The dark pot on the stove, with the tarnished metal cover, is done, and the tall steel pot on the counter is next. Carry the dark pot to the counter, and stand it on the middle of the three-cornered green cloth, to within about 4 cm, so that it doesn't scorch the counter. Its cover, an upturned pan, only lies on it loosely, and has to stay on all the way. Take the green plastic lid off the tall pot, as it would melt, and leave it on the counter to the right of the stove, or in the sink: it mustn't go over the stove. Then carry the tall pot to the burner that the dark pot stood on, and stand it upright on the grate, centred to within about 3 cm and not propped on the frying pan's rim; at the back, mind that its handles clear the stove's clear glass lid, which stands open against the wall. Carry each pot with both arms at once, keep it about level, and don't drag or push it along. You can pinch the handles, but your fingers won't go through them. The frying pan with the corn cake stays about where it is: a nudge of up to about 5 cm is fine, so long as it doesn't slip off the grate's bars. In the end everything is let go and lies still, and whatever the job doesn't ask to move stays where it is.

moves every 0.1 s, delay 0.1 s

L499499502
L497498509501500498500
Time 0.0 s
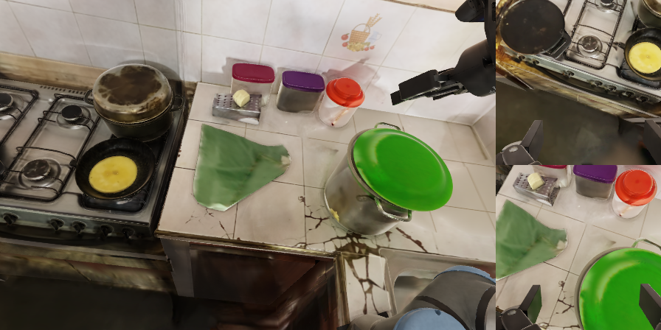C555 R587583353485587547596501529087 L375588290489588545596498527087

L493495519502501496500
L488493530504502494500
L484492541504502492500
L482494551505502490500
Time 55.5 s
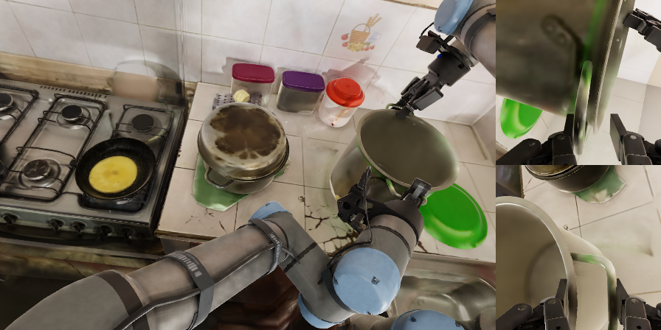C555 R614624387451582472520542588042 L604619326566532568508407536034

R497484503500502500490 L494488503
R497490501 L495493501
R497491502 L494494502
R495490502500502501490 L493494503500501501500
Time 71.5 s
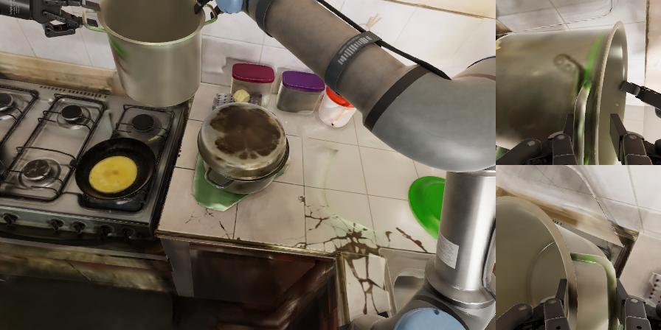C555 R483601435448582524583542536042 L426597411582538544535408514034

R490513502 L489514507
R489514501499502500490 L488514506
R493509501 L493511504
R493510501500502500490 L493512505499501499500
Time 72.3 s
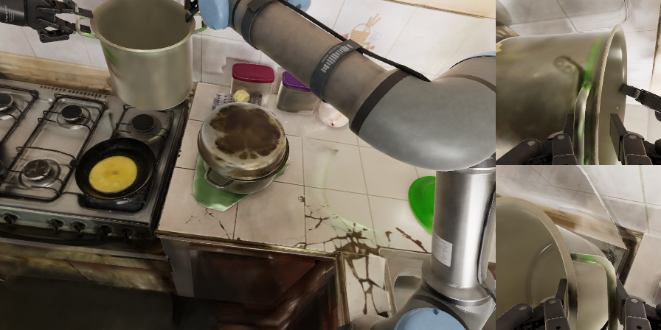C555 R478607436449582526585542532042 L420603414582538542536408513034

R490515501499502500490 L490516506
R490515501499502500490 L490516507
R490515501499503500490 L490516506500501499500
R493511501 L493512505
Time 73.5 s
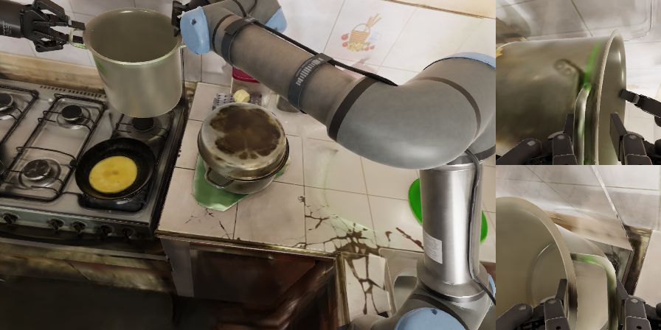C555 R470620437451582530587542525042 L410616420584537540536407510034

R493512501 L494513504
R494511500 L495513504
R495512501500501500490 L496513503
R495513501 L495514504
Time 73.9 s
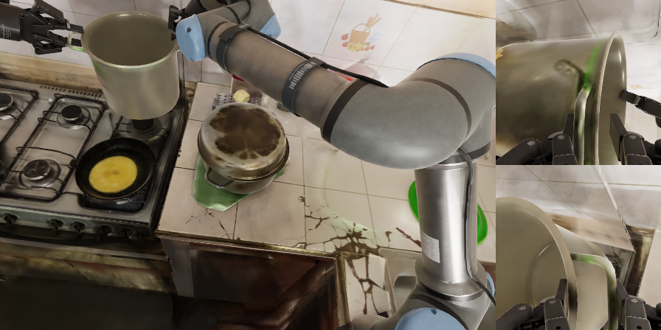C555 R468623438452582531587542524042 L407619422584538540537408509034

R495512500500502500490 L495514504499501499500
R496511500 L496513504
R495511500 L496513503
R496510501 L497512502
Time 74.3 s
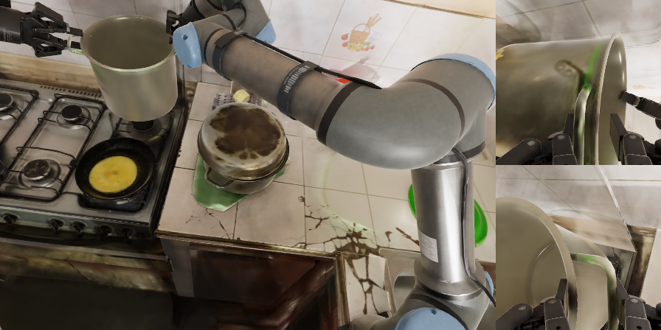C555 R466626438452582532588542522042 L406622423584538539537408509034

R496510500 L497511502
R497508500499501499490 L497510503
R496508500 L497509502500501499500
R497508500 L498509502
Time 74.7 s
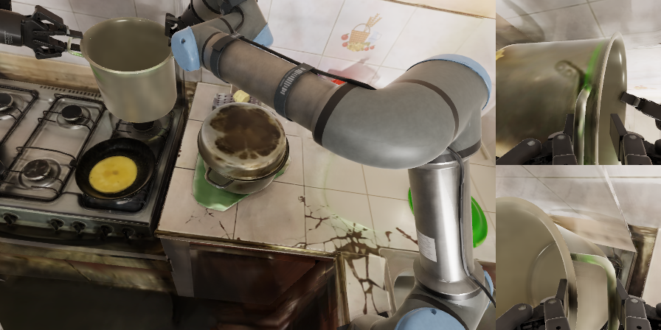C555 R465629438453582532588542522042 L404624424584538539537408509034

R497507500 L498508501
R498507500 L499507502
R498507500 L499507502
R498507500 L499507502
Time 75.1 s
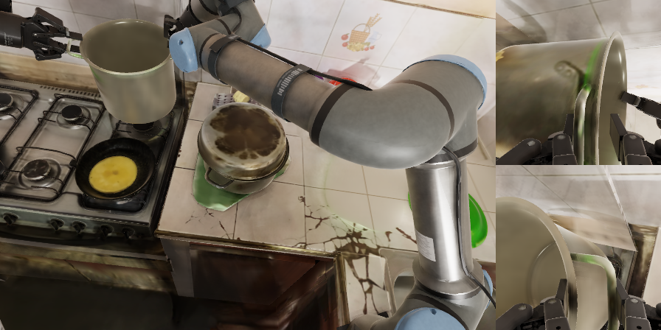C555 R464630439453582532588542521042 L404626424584537539537408508034

R498506500 L499507501
R498506499500501500490 L499507501
R497506499 L498506501
R498506499 L499507501
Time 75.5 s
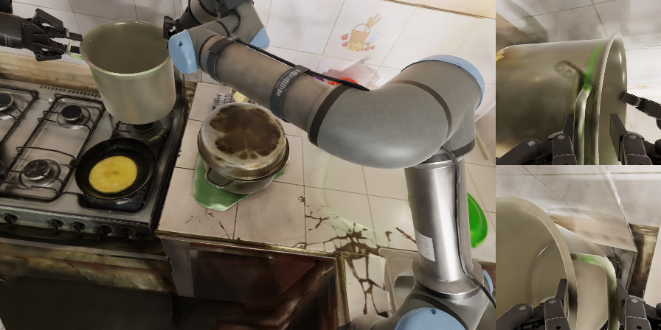C555 R464631439453582533588542521042 L403627425584537539537408508034

R498504500 L499506501
R498505500 L499507501
R498506500 L499507501
R498505500 L499507501
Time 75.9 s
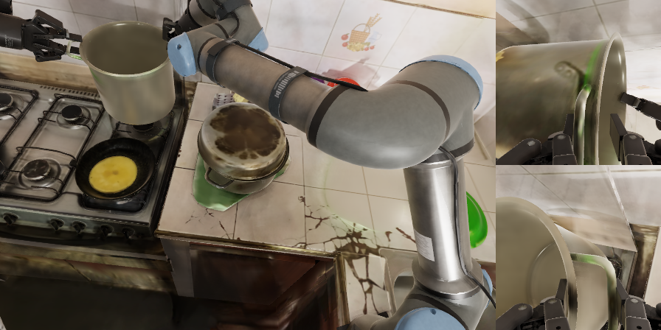C555 R464632439453582533588542520042 L403628425584537539537408508034

R498505500 L499507501
R498506500 L499507501
R498504500 L499505501
R498503499 L499505501
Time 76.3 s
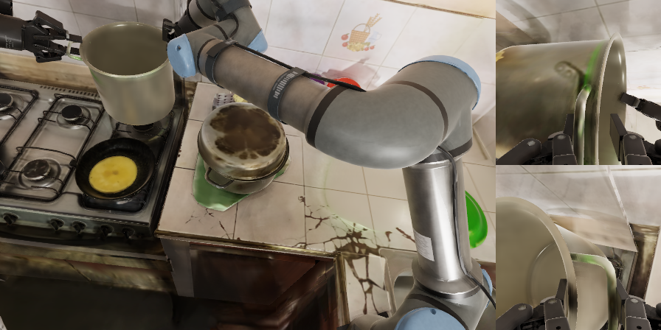C555 R463633439453582533588542520042 L403628425584537539537408508034

R499503499 L500504500
R499503499 L500505500
R499503499 L500504500
R499502499 L500503500
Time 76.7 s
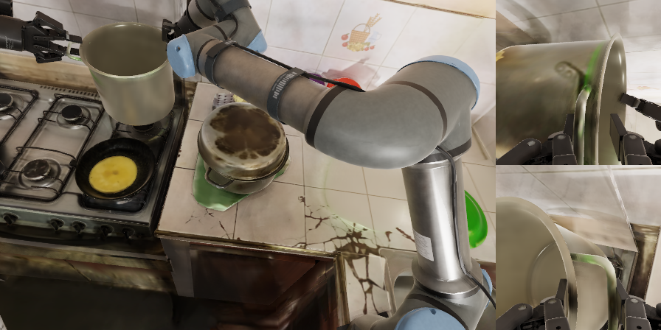C555 R463633439453582533588542520042 L402629426584537539537407508034

hold
hold
hold
R498506500500501500490 L499506501
R497512501 L497511503
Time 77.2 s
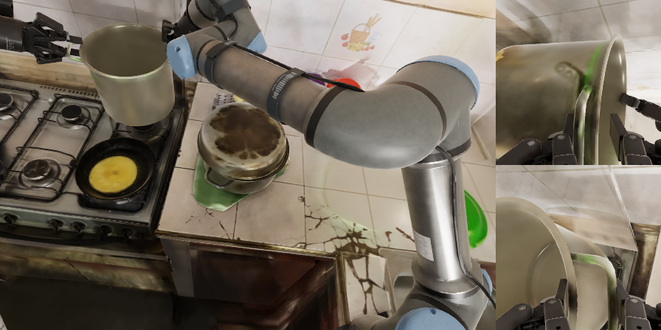C555 R463633439453582533588542520042 L402630426585537539536407509034

R496516502 L495516504501501500500
R496516502500501500490 L495515505
R496516502 L495515504
R496516502500502500490 L495514504
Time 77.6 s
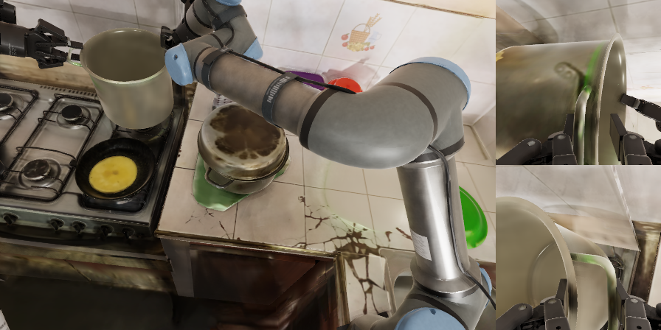C555 R461639439454582533589542519042 L401635427585537538536407508034

R496515502 L495514504
R496515502 L495514505
R498515502 L497514503
R499514501 L499513502
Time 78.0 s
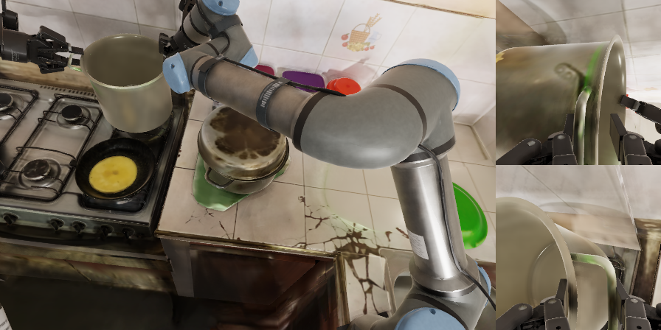C555 R460644440454582534589542518042 L399640428585536538536407508034

R500513500 L500512500
R501512500 L500511500
R501511500 L500510500
R501510500 L500509500
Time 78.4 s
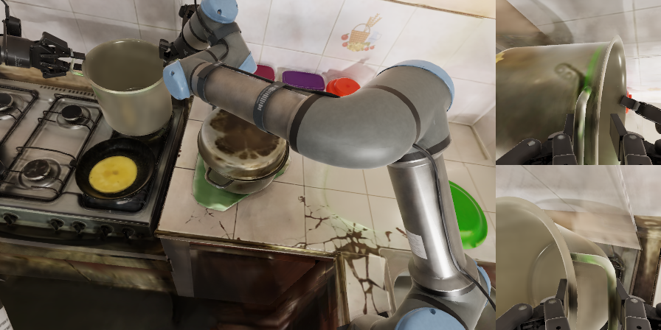C555 R460648440454582534589542518042 L399644428585536538536407508034

R501509500 L500509500
R501508500 L500508500
R500508501 L500507500
R500507501 L500506500
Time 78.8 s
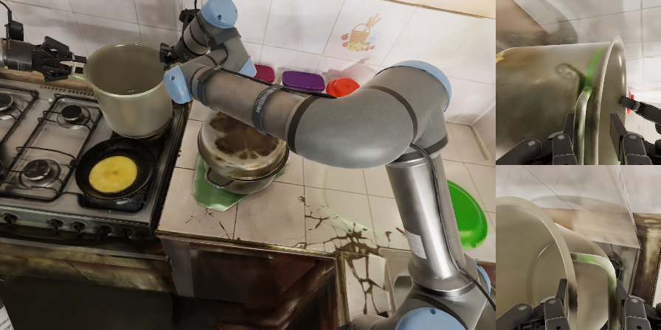C555 R460651440454582534589542518042 L399647428585536538536407508034

R501506501 L500505500
R501505500 L501505500
R501505500 L501505500
R501505501 L501505500
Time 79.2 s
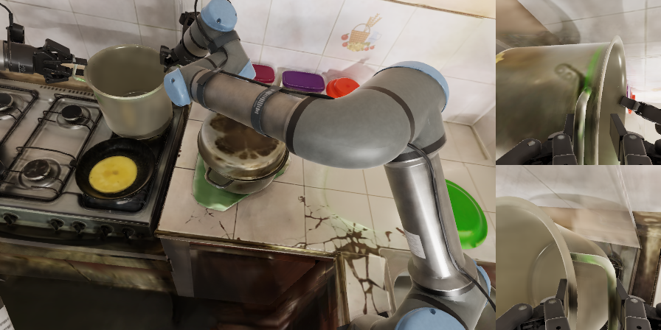C555 R460653440454582534589542518042 L399649428585536538536407508034

R501504501 L501504500
R501504501 L501503500
R501504501 L501503500
R501504501 L501503500
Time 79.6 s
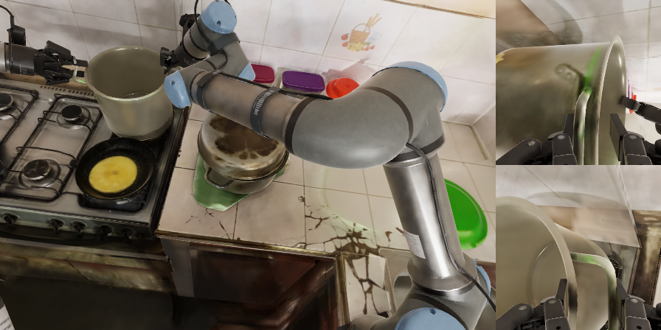C555 R460654440454582534589542518042 L399650428585536538536407508034

R501504501 L501503500
R501504500 L501503500
R501504500 L501503500
R501504500 L501503500
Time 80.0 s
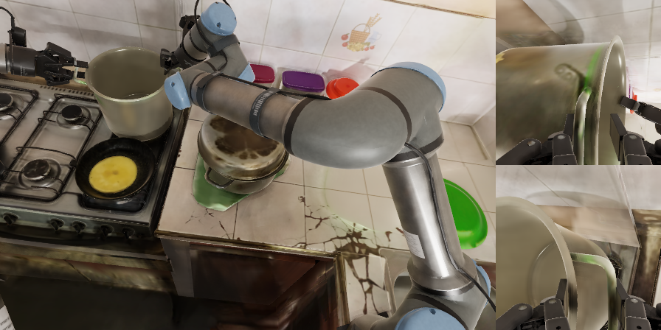C555 R460655440454582534589542518042 L399651428585536538536407508034

R501504501 L501503500
R501504501 L501503500
R501504501 L501503500
R501503501 L501502500
